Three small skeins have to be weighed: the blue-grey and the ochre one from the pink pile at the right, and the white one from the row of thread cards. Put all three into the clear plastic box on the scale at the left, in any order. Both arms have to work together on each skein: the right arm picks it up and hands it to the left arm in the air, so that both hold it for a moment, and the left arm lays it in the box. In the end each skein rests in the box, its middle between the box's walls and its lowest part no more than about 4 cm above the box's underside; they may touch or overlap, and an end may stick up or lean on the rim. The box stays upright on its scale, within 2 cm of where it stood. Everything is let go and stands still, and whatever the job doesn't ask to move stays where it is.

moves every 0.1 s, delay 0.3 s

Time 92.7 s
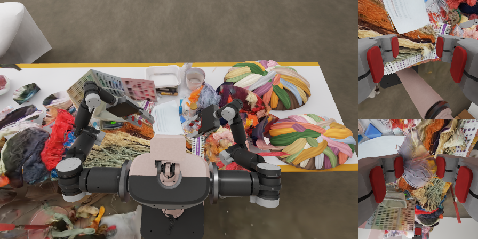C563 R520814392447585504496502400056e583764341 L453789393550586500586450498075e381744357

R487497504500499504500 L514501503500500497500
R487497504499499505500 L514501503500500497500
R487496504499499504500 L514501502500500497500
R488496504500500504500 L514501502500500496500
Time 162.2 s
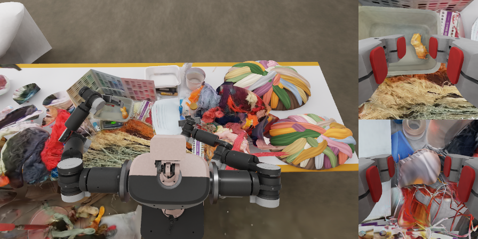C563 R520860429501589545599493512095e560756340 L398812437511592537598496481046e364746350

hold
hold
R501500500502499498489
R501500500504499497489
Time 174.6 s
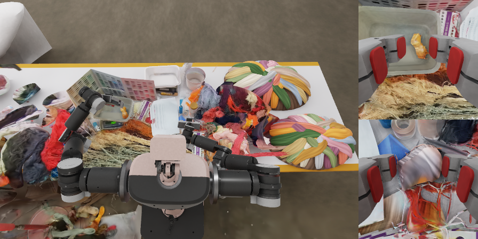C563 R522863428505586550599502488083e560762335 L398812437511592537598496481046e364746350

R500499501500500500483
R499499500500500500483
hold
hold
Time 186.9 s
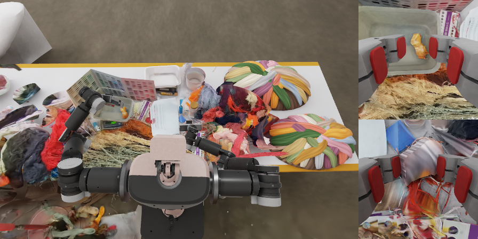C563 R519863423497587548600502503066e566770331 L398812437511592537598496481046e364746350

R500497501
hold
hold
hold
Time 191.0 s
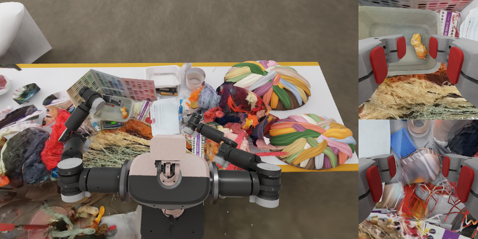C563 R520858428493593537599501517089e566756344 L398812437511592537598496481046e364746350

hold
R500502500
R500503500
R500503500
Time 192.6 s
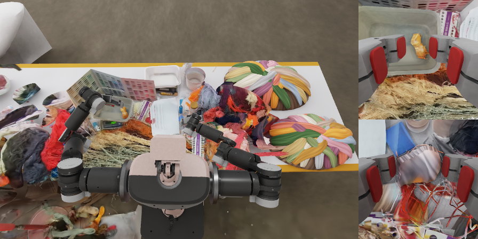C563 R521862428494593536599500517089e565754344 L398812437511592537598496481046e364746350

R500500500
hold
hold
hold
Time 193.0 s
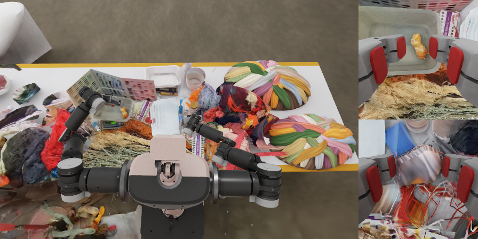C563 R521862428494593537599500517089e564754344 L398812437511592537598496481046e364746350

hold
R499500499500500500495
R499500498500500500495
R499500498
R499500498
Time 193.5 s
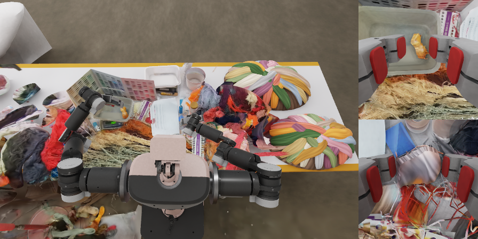C563 R521862428494593537599500517083e564754344 L398812437511592537598496481046e364746350

R499500498
R499500498
R499501499
R500502499
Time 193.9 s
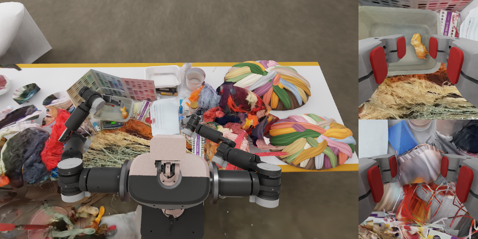C563 R519862427493593536599500517084e564755343 L398812437511592537598496481046e364746350

R500503500
R500503500
R500502500
R500502500
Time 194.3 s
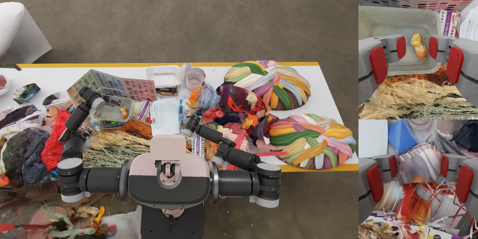C563 R519863427493593537599500517084e564755343 L398812437511592537598496481046e364746350

R500502500
R500503499
R500500500
R500500500
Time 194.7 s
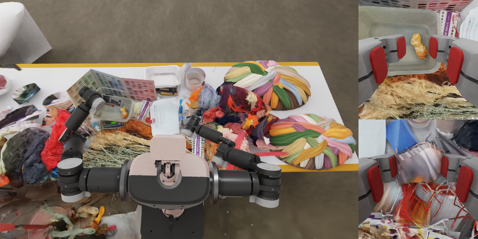C563 R520864427494593536599500517084e564755343 L398812437511592537598496481046e364746350

hold
R500500499
R500498499
hold
hold
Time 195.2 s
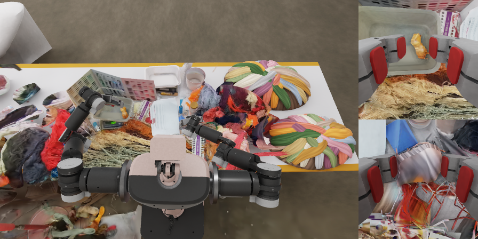C563 R520864427494593537599500517084e564755343 L398812437511592537598496481046e364746350

hold
hold
R499500500
R499500500
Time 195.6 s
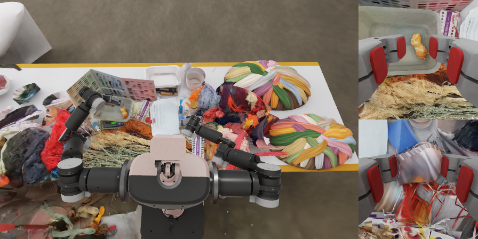C563 R519864426494593537599500517084e564755343 L398812437511592537598496481046e364746350

R499500499
R499501499
R499502500
R500503500
R500502500
R500500500
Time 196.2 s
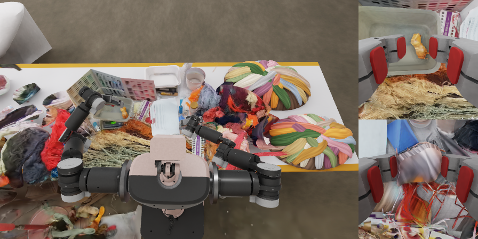C563 R520864426494593537599500517084e564755343 L398812437511592537598496481046e364746350

R500500500
R500501499
R500499499
hold
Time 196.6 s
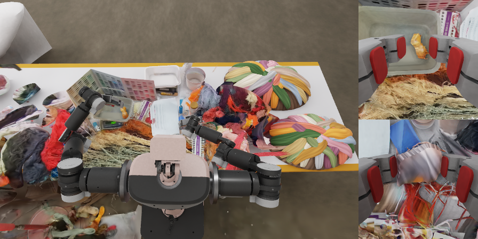C563 R519864426493593537599500517084e564755343 L398812437511592537598496481046e364746350

hold
hold
hold
R500500500500500500493
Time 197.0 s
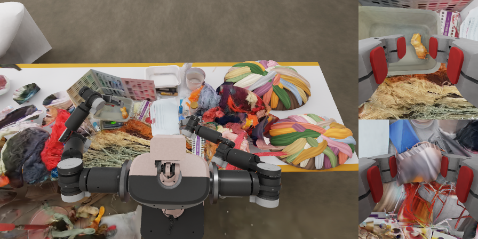C563 R519864426494593537599500517084e563755343 L398812437511592537598496481046e364746350

R500500500500500500493
hold
hold
hold
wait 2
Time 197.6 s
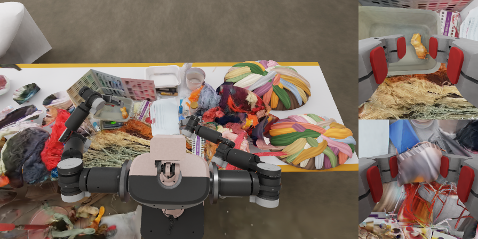C563 R519864426494593537599500517078e564755343 L398812437511592537598496481046e364746350

hold
R500498500
R500496500
R500489500
R501483499
R500489499
R500498500
hold
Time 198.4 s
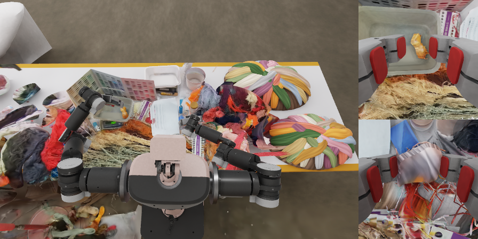C563 R519859426494593537599500517078e565756343 L398812437511592537598496481046e364746350

hold
hold
hold
R500494499 L503500499
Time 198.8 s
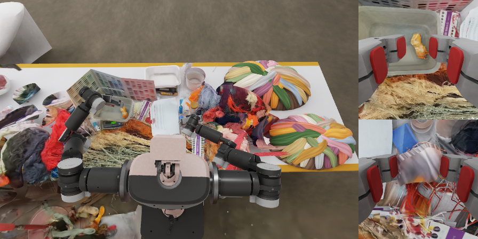C563 R519859426494593537599500517078e566757343 L398812437511592537598496481046e364746350

R500488497 L507499497499500499500
R500486497 L509499496
R500487497 L509499497499500498500
R499487497 L509499497499500497500
R499486497 L508499496
R500489497 L506499497499500499500
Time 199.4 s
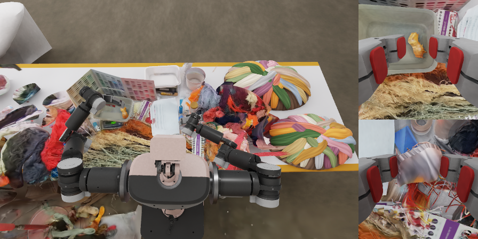C563 R519853425494593537599500517078e567758343 L401812436513592536598494481046e364746351

R500490497499502501500 L509499496498500498500
R499490496498503502500 L512499495498500497500
R498489496497504503500 L513498495499500497500
R499489496497505503500 L513498495499500497500
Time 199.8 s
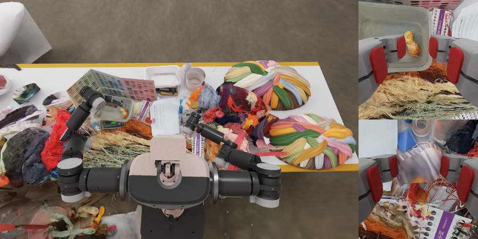C563 R519849423494593536599500516078e568758343 L404811434515593535598491481046e365746351

R498492498499503502500 L509499496
R498492497498504502500 L509499496499500498500
R498489495496506503500e503490508 L512499495498500498500
R497488494496506504500e505489509 L513499495498500498500
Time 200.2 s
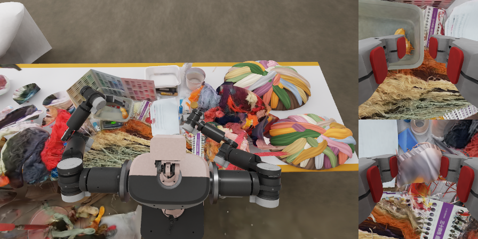C563 R519845422493594533599504511078e568756344 L409811432519592533597487481046e366746352

R499488495496506503500 L513498495498500497500
R499492496497504502500 L509499496
R497491496497505503500 L509499496499500498500
R497490494496506504500 L512498495499500497500
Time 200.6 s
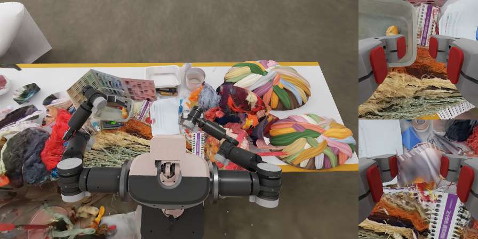C563 R518840419491595528600509501078e568754346 L414810429522593530597483482046e368746352

R496489493496506504500e505492507 L514498495498500497500
R497490493496507503500e507491508 L513499495498500497500
R500492497498504502500 L509499496
R499494497497504503500 L509499496499500498500
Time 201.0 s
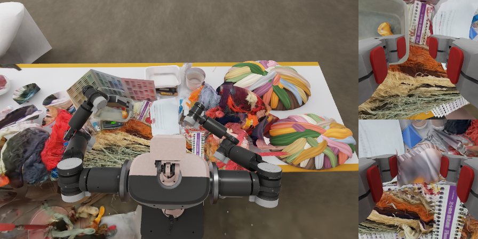C563 R517837416488596524599514494078e568751347 L418810428525593529596480482046e369746353

R498495496496506503500 L512499495
R498494496496507503500 L513498494498500498500
R498494496496507504500e507492507 L513498494498501497500
R498496497497504503500e509492507 L509499497
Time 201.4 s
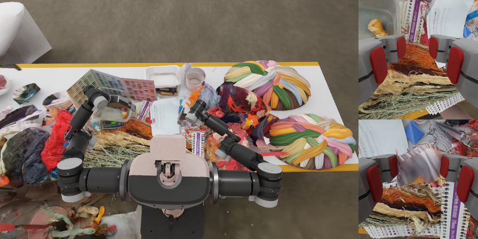C563 R516834414486597520597518484078e570748350 L423809426528592527595476483046e370747353

R501496499498504502500 L509499496499500498500
R499495497496506503500 L512499495498500497500
R499495496496507503500 L513498495498500497500
R498494497496507503500 L513498494498500497500
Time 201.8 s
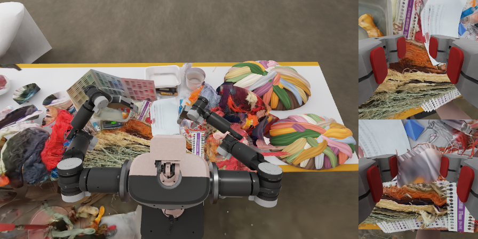C563 R515832412483597517595521476078e572746351 L427809424531592525595473483046e372747354

R498496498497504503500e508492506 L510499496
R499496498497504503500e510493506 L509499496499500498505
R502496498496506503500 L512499495499500498505
R499495496496507503500 L513499495499500497500
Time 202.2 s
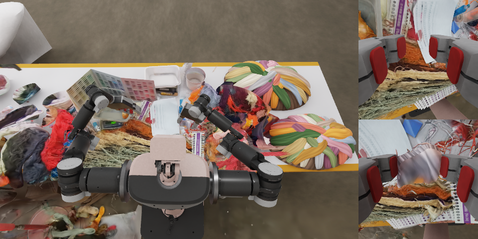C563 R514830410479597512591524466078e573744352 L432808421535591522593468484046e373747354

R498495496496507503500 L513498495498500497500
R499497498497504502500 L509499495
R499497498497504503500e508496504 L509499496499500498500
R498496496496506504500e510497504 L512499495499500497500
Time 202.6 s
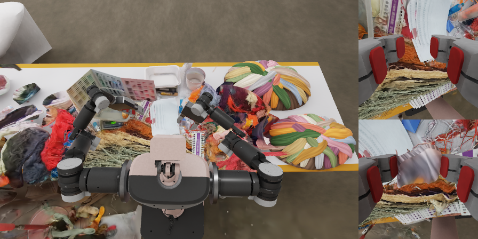C563 R514828409476597509587526458078e575742353 L436808419538590520592465484051e374748354

R500495497496507503500 L513499494498500497500
R499495496496507503500 L513499494498500498500
R499497498497504502500 L509499496
R499497498497504503500 L509499496499500498500
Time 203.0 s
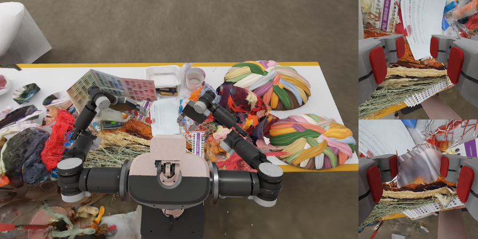C563 R513827408472596506581527448078e577741354 L442807417541589518591461485051e376749354

R498496496496506504500 L512498495498500497500
R498496496496507503500 L513498494498500497500
R498496496496507503500 L513499495498500497500
R498497497497504503500e509499502 L509499496
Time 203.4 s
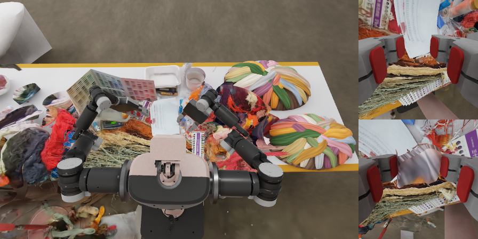C563 R512825407467594504575529441078e579741354 L446807415544589516590458486051e377749354

R499497497497504503500e509499502 L509499496499500498500
R500496497497506503500 L512499495499500497500
R498496496496507503500 L513499494498500497500
R498497496495507503500 L513499494498500498500
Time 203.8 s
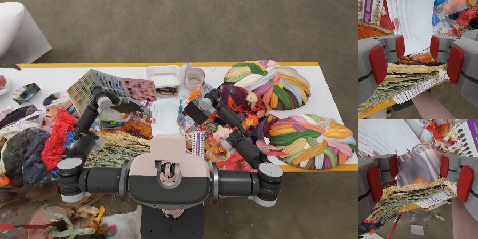C563 R511824405464593501570528434078e581742355 L450806413546588514589456487051e379750354

R499498497497504502500 L509499496
R499497497497504503500 L509499496499500498500
R498496496496506504500 L512499495498500497500
R498497496496507503500 L513499494498500497500
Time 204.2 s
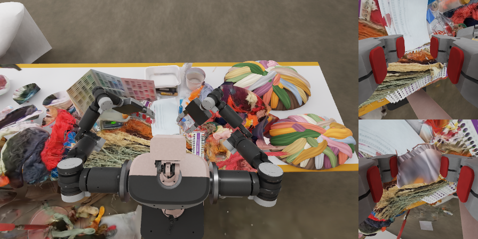C563 R511822403460592500562527426078e583744354 L455806410549586512587452488051e381751354

R498497496496506503500 L513498494499500497500
R499497497497504503500 L509499496
R499498498497505503500 L509499496499500498500
R499498497496506503500 L512499495498500497500
